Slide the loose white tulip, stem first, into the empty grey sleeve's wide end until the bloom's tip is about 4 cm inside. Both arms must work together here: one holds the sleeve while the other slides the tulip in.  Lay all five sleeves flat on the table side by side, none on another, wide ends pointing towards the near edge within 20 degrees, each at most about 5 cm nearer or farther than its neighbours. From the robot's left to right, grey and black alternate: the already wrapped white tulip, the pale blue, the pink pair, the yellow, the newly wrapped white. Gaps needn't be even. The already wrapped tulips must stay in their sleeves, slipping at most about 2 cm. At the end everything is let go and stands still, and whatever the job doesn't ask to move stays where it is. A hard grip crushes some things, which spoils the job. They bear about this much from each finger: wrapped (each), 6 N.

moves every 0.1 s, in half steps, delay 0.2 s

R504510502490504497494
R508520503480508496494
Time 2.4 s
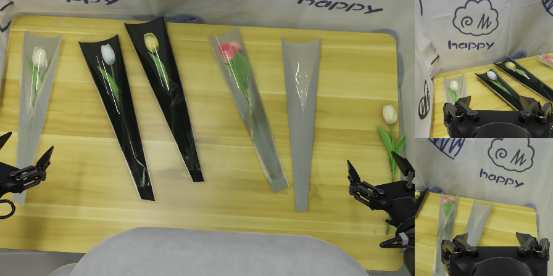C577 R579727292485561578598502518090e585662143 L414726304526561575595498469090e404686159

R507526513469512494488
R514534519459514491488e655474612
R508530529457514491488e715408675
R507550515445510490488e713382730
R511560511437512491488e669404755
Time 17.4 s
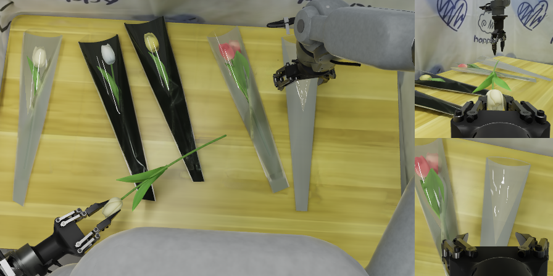C577 R555760341501600497600499506088e579611293 L450754274575530559563497422030e389675161

R508506501e524516494 L492496501
L500496502
L500496502
L500496502
L502494502
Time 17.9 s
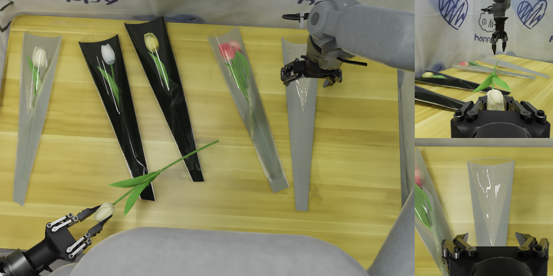C577 R558763342498600497600501493088e583615292 L447754272575530559563497422030e390673160

L502496502
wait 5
R502514498
R502530496
R501554492
R501570492e519570507
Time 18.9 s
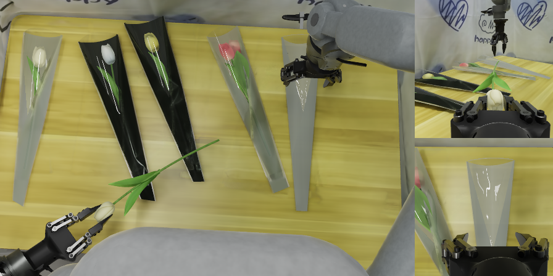C577 R558765342499600497600501493088e584618293 L447754272575529559563497422029e390673160

R499568492e522574504
R497560492
R500542496
R498530498
R496514500e510524497
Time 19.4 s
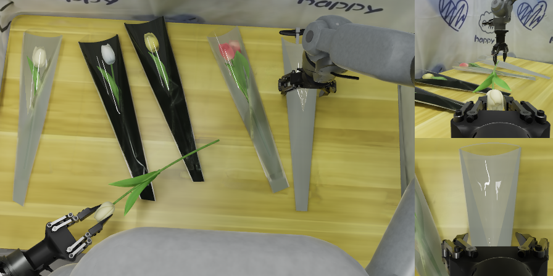C577 R559780341499600497600501492088e586630294 L447754272575529559563497422029e390673160

R496504500e512516495
R498500498500502500486
R500500498500500498486
R496500498498500500490
R496500498
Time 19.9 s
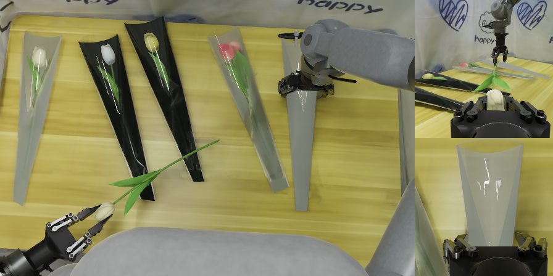C577 R559781341499600497600501492081e587633294 L447754272575529559563497422029e390673160

hold
hold
hold
hold
hold
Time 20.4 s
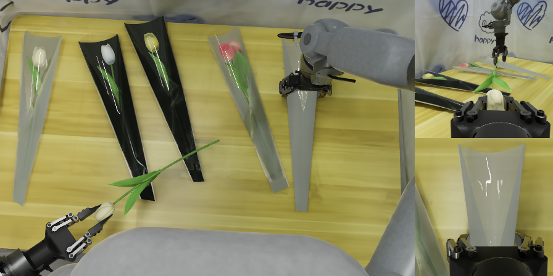C577 R558781341499600496600501492078e587632294 L447754272575529559563497422029e390673160

hold
R502480500
R502458500
R502426502
R502406502e541448465
R502416506e541460465
R496432506
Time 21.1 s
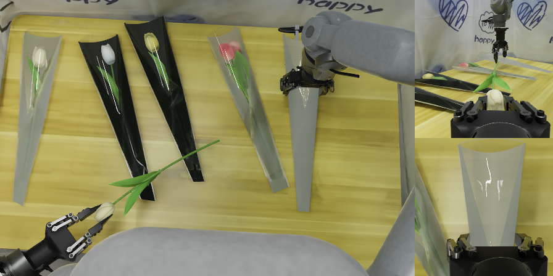C577 R558772340500600495600500493078e589627292 L447754272575529559563497422029e390673160

R500464502
R500486502
hold
hold
hold
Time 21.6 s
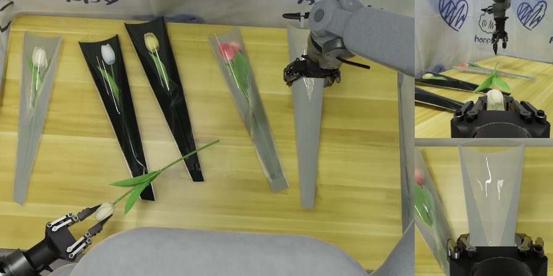C577 R558761341499600496600501492078e594621288 L447754272575529559563497422029e390673160

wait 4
R498498502502486500500
R494498504502474500500
R486500503500460500500
R480500506500450500500
R476500504498444502500e450468524
R478500502498440500500e440460527
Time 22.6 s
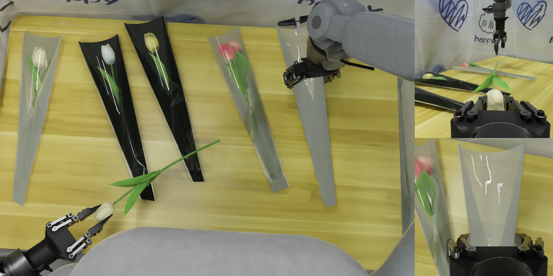C577 R557761342500600497599500515078e593621288 L447754272575529559563497422029e390673160

R489496507502440496500
R482496505502440498500
R480500498500440500500e451472516
R478500496500442500500e437466519
R485498493500440496500
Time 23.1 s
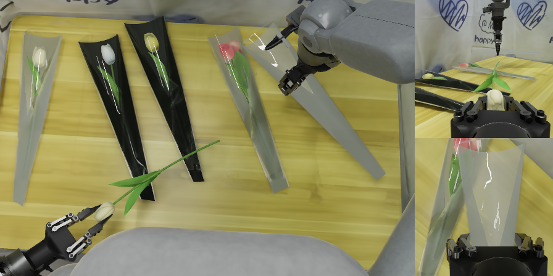C577 R551761342500600497573502568078e583615292 L447754272575529559563497422029e390673160

R481498493500440498500
R481498491498440498500
R481498489498440498500e464484507
R485500487500440498500
R493500485500440500500
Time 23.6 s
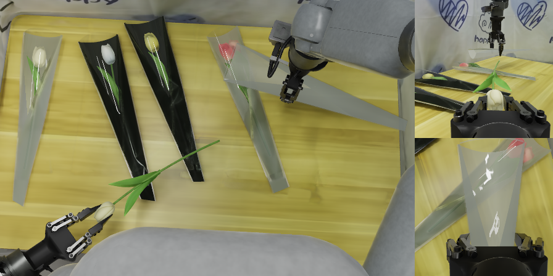C577 R548761340502600498532501595077e574610294 L447754272575529559563497422029e390673160

R501500482500440500500
R507498481500442498500e510496495
R504498480498444498500e517498493
R498500480498446502500
R501500484500458500500
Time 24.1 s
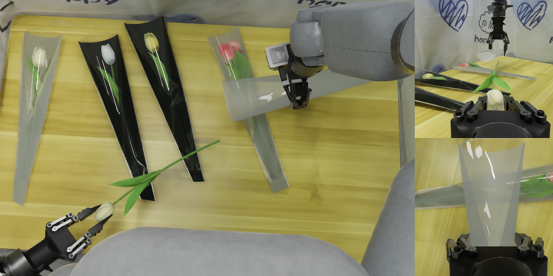C577 R547761336503600500472501596077e570607294 L447754272575529559563497422029e390673160

R503500486500468498500
R498498494500482500500e514502495
Re518506497
hold
hold
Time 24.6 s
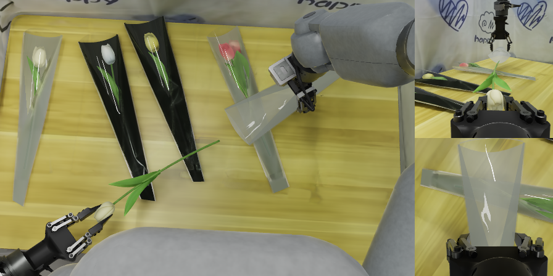C577 R548761333503600501450501586077e571606294 L447754272575529559563497422029e390674160

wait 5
L513500507
L527500516
L548500528
L561500535
L570498543e535550507
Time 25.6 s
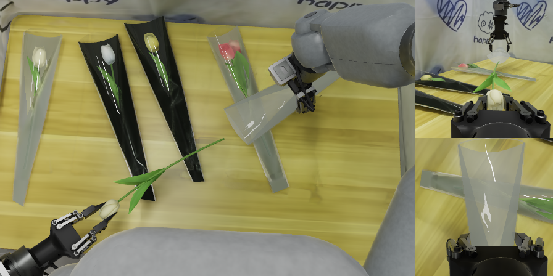C577 R547761333503600501450501587077e573606293 L451754274575530559562497422029e391676160

L572500546e537556511
L572500548
L572502546
L574502546
L574502546
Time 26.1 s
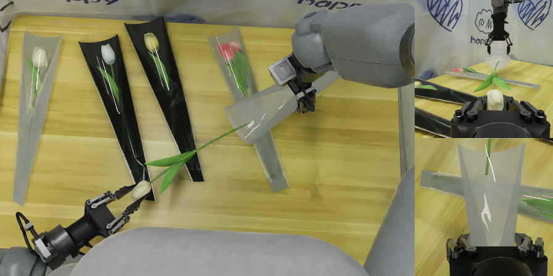C577 R547761333503600501450501587077e573606293 L470755286575530559563497422029e399689165

L574502546
L572502546
L572504546
L572504546
L572506544
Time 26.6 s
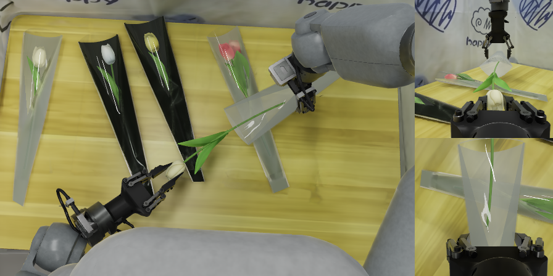C577 R547761333503600501450501587077e573606293 L486755296575529559563498422029e406701171

L572506544
L572506544e516540555
L574506546e509538561
L574508542
L574508542
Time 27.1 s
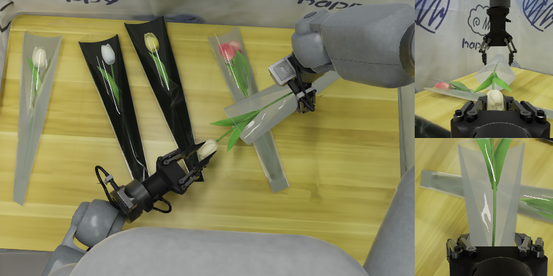C577 R547761333503600501450501587077e573606293 L506756309575529560563497422029e415713184

L561506537e516528555
L551508532e498522554
L534510519
L525508512
L513508507498498502509
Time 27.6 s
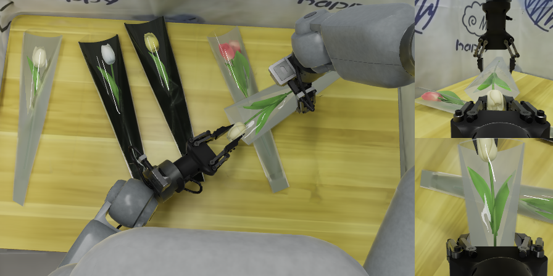C577 R547761333503600501450501587077e573606293 L519756317575528560563497422029e418720196

L506504504498498500509e489502515
L502504500498500500507e485500513
L500506500
L500506500
L500506500
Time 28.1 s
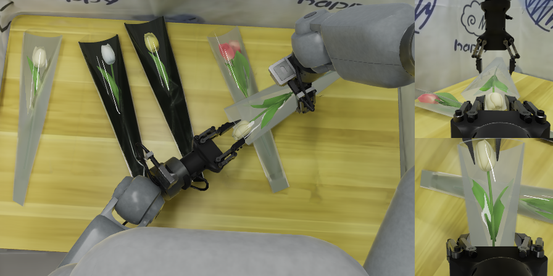C577 R547761333503600501450501587077e573606293 L522757318575528560563497422037e418721199

hold
L492502495
L481500487
L468500474
L461498469e446478482
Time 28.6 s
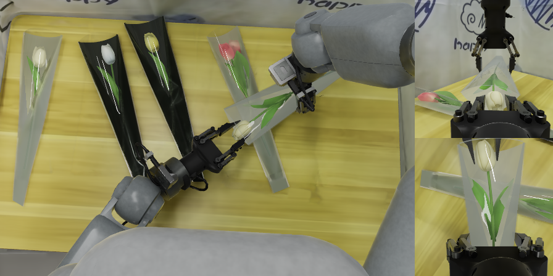C577 R547761333503600501450501587077e573606293 L520758317575530560563497423038e416720198

L468498472e449478488
L476496478
L491492487
L496496494
L498496500
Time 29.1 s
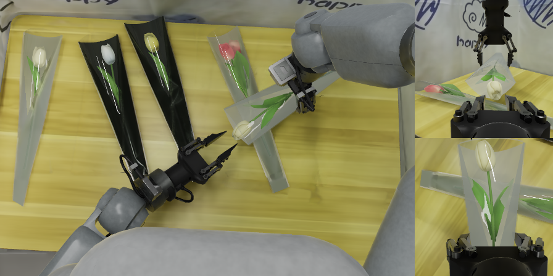C577 R547761333503600501450501587077e573606293 L513758311575530559563497422038e409716195

L498496500
L498496500
hold
hold
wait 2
L498502498500504500494
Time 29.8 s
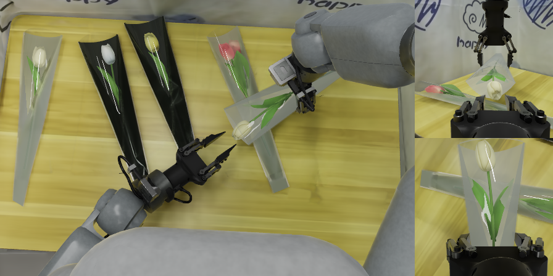C577 R547761333503600501450501587077e573606293 L513758311575530560563497422038e408716195

L496504496500510500494
L492504501502512500488
L490504503502512500488
L500506506500506500488
L511504511500500500488
L529500516500500500489
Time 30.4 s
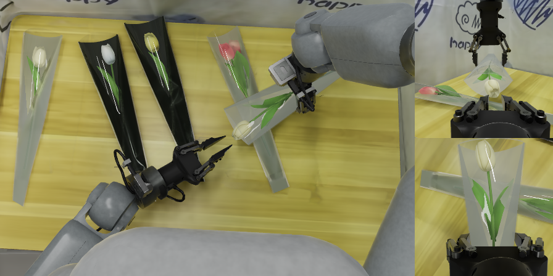C577 R547761333503600501450501587077e573606293 L512758311580529553556497417023e405716198

L538502519500500500492
L540504523
L542508521
L540506521
L536506519
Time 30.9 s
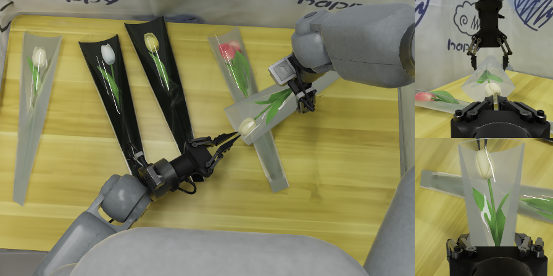C577 R547761333503600501450501587077e573606293 L521758316580528554556497417010e410719203

L527506514e506508530
L519506511e498506528
L510508503
L504506502
L500506500
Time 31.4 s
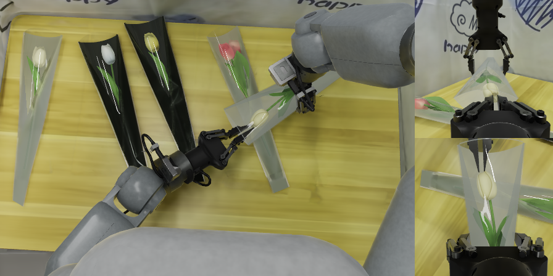C577 R547761333503600501450501587077e573606293 L526758319580527554556497417010e413722208

L500504500
L500504500
L500504500
hold
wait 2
L479498490
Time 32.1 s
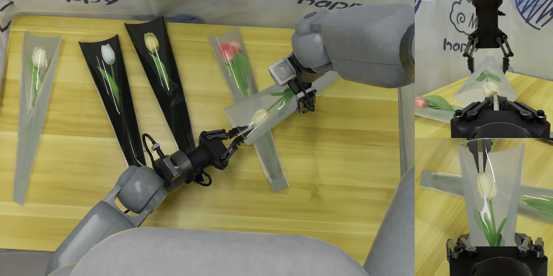C577 R547761333503600501450501587077e573606293 L526759319580528553556497417010e411721207

L458496477
L423494462498500502500
L404486454
Re518508497 L384488475500500502500
Re520508496 L375490496498500504500
L369490515498496506500
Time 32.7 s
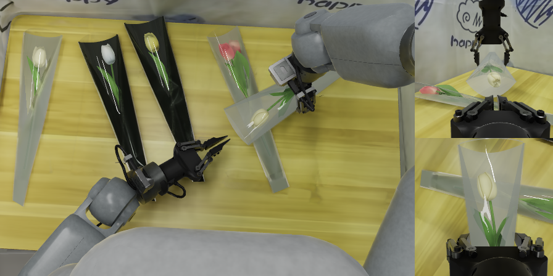C577 R548761333503600501450501587077e573606293 L510758311579531553556496417010e401715201

L371492518499496508500
R507500487500490500500 L376496526493488515540
R512500473500478500500 L374500536488478521540e470464476
R524500452500464498500 L407502536480470524540e496486478
R529498441500454498500e526482480 L431502538476464526540
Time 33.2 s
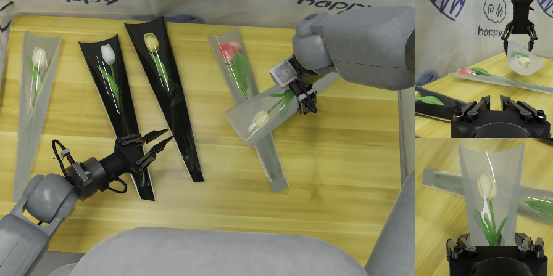C577 R548761332503600501446501584077e575606292 L477758316572541556563497422030e385704197

R533498431500448500500e532480475 L463496535476464524539
R530498429500446502500 L475494538476464522526
R534500425500444500500 L481494538473464518511
R534498427500444500500 L479494540471464516500
R534498425498446500500 L458514531462462525500e371400741
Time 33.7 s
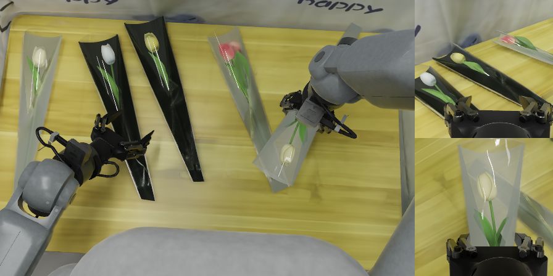C577 R556761317503600503414501551077e579602288 L461760324541568561585497447088e388706201

R534498429500446500500 L448526528452456528500e425412737
R527530440500454500500e534520493 L434530529446452528500e469432715
R520562450500464500500e537554511 L426526534444450529500e505452688
R507578467498482502500 L429520540446448524500e529472658
R499578486 L441510545449450516500e547486633
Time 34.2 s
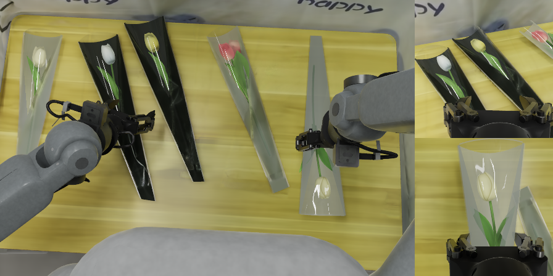C577 R564764301502600504400502506077e583600285 L457762331518585549597494475089e373695238

R498560502 L456504550454454508500e549490610
R496544500e513548511 L464502555464458503500
R496530504e514534503 L467510543466460499500
R496522504 L469510541467460495500e522460570
R498512506502500500512 L471506534473468494500e507448562
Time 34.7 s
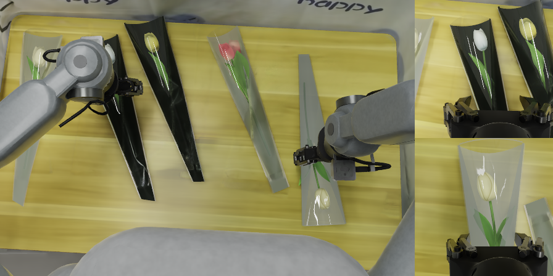C577 R565780297501600502400501501077e585614290 L446764339498600509599500516089e382691267

R498504506502500500512 L468502531482476499500
R498500506504500500509 L483506513490486501500
R498500506 L496504504496494500500
Le496492504
R498500504
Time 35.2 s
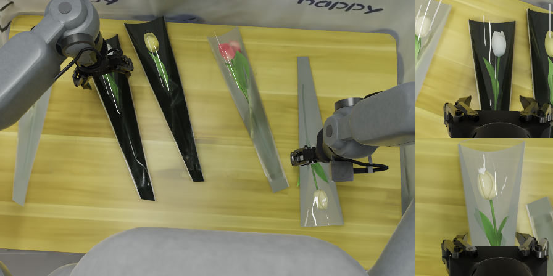C577 R565781298501600503400501501088e586616291 L442765343501600494595501532089e386685277

R498500504
hold
hold
hold
hold
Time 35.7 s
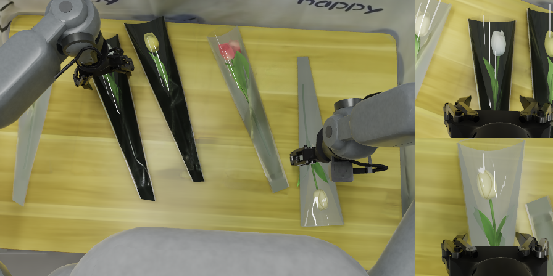C577 R565781298501600504400501501088e587616291 L442765344501600494594501533089e386684278

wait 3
R500476500 L515500509
R500450500 L530500518
R496412506500506500500 L553498530502500500500
R495386510500512500500 L561498537e538476549
R480418532502534500500e524444454 L555498532e532466550
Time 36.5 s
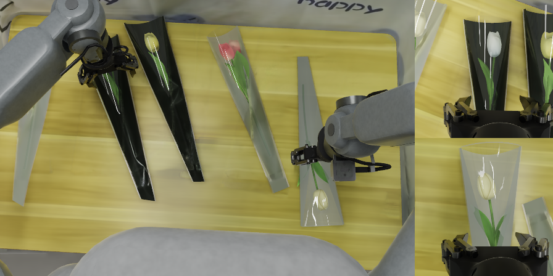C577 R565775298501600503400501502088e587612288 L446765346501600494594501534089e388684280

R470464547502558500500e524492480 L534498527502498502500
R458492548502566502500 L517500515
R462498549502564502500 L508500505e499474516
R461502545500564502500 Le491462517
R462502547500564502500 L494496504
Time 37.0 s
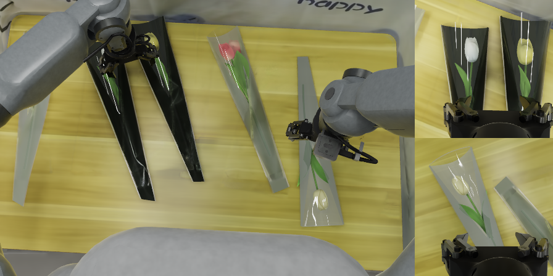C577 R558762306503600502412502548088e591604283 L457766351502600494594500535089e395680288

R459502545500564500500
R461502545500564500500
R459502545502564502500e507542511 Le495468514
R460502547502564502500e507544511 Le493462517
R457504544500564502500 L492498505
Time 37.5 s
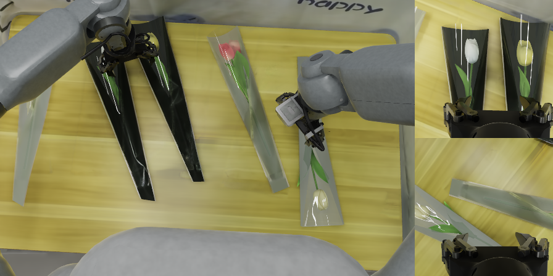C577 R549762316504600501450502587088e591611286 L456765351502600495594500535089e394677290

R459504545500564502500
R457502546500564502500
R458502548500564502500e474526524 Le497474510
R456502548502564502500e456510530 Le497472510
R462502549502564498500 L496498502
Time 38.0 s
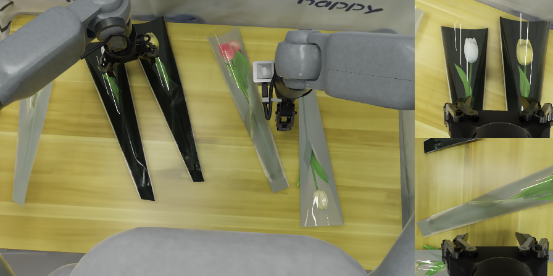C577 R539762328503600498516502599088e589620290 L457765351502600495594500535089e394673292

R462502549500562498500
R466502551502560498500
R466498555504562496500
R466500551502562496500e418488525
R466498551502560498500e430498522 Le498484506
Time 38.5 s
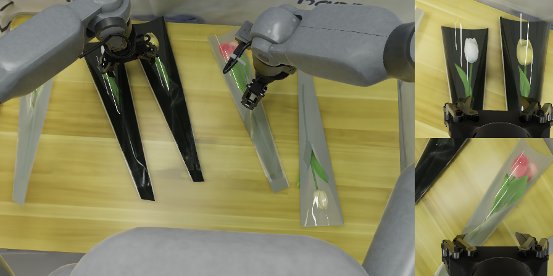C577 R530763338501600496565503576088e576619297 L456765351501600495594501535089e393670293

R468498551502558498500 Le498484506
R475502540502548498500
R476502532502536498500
R485502517502518500500
R493500511e506512502
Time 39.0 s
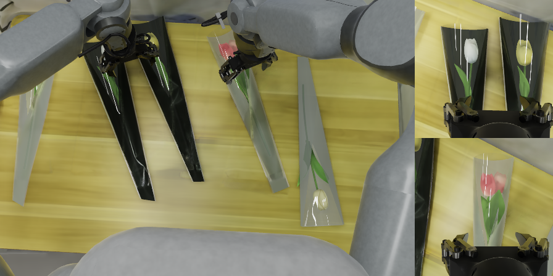C577 R523763348500600496594502534088e563620301 L456765352501600495594501535089e393668293

Re510510499
hold
hold
hold
hold
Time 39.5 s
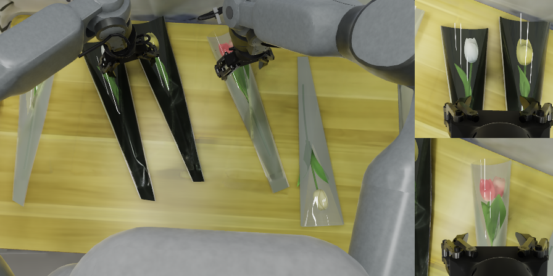C577 R521763350499600496596502529088e562623302 L456765351501600495594501535089e393668293

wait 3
R502514496
R505530490
R505554486498500498500
R505570484e513566507
R501570488e514570505
R497562490
R500542498
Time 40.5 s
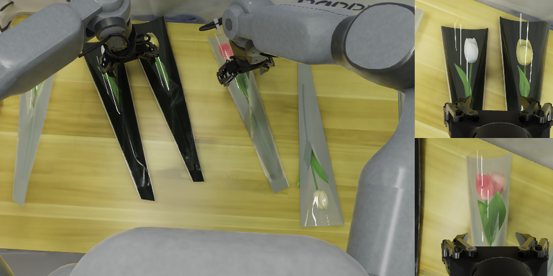C577 R522775348501600496595500530088e563631303 L456765351501600495594501535089e393668294

R496530498
R494514498
R496506496e506510500
R496502498500500500484e508506499
R498502498500500500484
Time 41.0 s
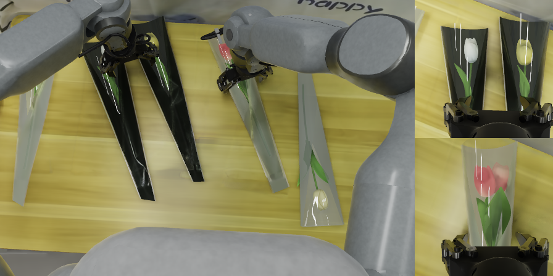C577 R522781348501600496596500529088e563638303 L456765351501600495594501535089e393668294

R498500498500500500488
hold
hold
hold
hold
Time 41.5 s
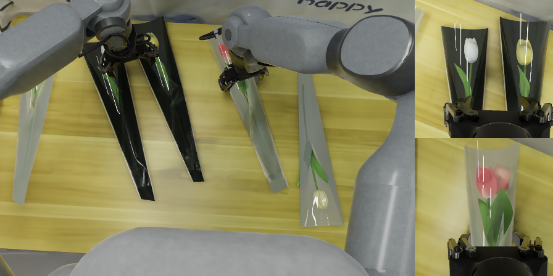C577 R522781348501600496596501529074e564637303 L456765351501600495594501535089e393668294

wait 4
R502480498
R502458498
R496426504
R495404508
R493412509
R495430508e519456488
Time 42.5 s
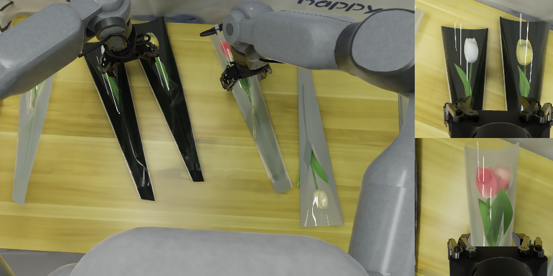C577 R523772347502600495596500529074e566632302 L456765351501600495594501535089e393668294

R496462504e513480493
R494484504
R494496500
R494498500
R496498500
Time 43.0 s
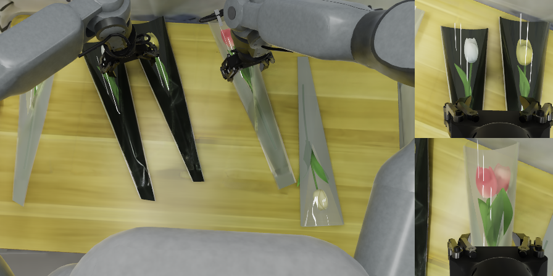C577 R523761348501600496596500529074e569624300 L456765351501600495594501535089e394668294

R496498500
R498498502
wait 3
R522498494 L518498499
R543498489500504500500 L536498497
R582500477500508500500 L566498497500504500500
R606500471500510500500 L578500496
R627500478500514500500 L570500496
R631500487500514500500e561474463 L552500498
